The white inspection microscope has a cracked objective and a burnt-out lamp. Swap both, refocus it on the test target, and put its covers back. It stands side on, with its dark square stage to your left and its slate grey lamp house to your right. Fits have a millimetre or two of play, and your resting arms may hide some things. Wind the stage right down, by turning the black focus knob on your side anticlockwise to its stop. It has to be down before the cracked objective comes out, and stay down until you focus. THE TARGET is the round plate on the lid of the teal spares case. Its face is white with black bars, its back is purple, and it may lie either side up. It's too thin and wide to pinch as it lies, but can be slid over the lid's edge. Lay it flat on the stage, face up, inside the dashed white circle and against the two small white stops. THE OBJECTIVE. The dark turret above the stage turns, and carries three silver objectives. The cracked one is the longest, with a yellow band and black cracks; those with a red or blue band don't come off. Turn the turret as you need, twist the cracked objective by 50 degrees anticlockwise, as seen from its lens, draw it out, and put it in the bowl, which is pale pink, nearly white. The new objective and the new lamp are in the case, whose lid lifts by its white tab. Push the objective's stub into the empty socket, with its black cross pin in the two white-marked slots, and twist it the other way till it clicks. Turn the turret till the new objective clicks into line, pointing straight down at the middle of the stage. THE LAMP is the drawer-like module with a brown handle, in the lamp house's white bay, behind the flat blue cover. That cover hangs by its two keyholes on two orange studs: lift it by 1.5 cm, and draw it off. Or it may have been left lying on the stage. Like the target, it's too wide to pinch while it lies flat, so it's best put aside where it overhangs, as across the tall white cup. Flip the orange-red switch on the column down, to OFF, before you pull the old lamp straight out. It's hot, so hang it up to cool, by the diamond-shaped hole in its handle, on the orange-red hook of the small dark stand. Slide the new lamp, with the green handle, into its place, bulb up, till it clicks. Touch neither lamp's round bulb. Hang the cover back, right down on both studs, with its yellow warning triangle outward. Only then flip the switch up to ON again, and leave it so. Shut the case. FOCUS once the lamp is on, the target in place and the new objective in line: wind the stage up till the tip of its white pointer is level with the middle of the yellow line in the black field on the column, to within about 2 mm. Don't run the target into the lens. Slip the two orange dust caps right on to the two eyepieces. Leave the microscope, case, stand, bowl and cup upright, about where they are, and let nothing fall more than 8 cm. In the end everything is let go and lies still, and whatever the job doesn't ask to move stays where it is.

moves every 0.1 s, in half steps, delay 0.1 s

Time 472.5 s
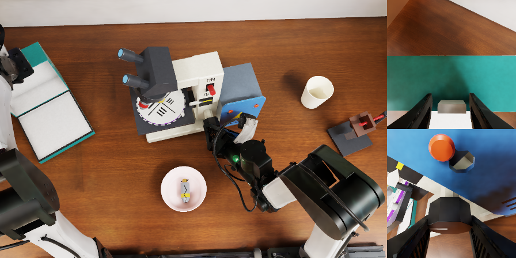C568 R512703332444529577562577515043 L386674357465578552583501556042

R496502499495498509490
R496500499495498507490
R496502499495498507490
R496500499495498507490
R496500499495498507490
R494500499495498507490
R496500499495498507490
R494500499495498507490
R494500499495498507490
R496500499495498507490
R496500499495498507516 L500500500500500500495
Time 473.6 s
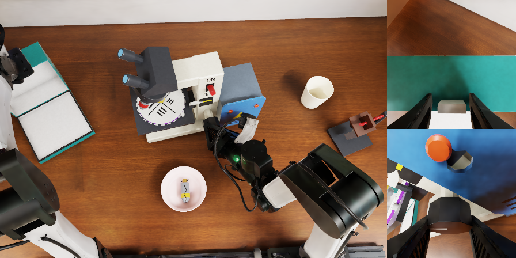C568 R512703332443529577561578515043 L386674357465578552583501556042

R494500499495498507516 L500500500500500500495
R496500501497500505511 L500500500500500500495
R498494502 L500500500500500500495
R501496504 L500500500500500500495
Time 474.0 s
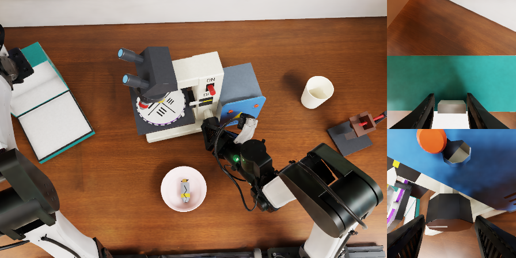C568 R511704332442530576558580513057 L386674357465578552583501556035

R502496502 L500500500500500500495
R502496502 L500500500500500500495
R502496502 L500500500500500500495
L500500500500500500495
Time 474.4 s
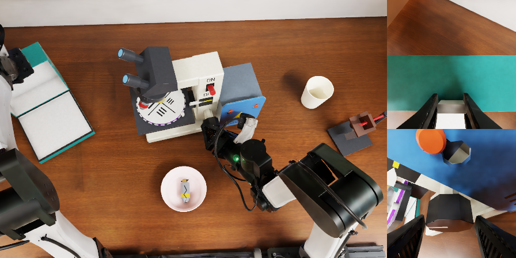C568 R511704332442530576558580513057 L387674357465578552583501555028

L500500498500500500495
L500500498500500500495
L500500498500500500495
L500500498500500500495
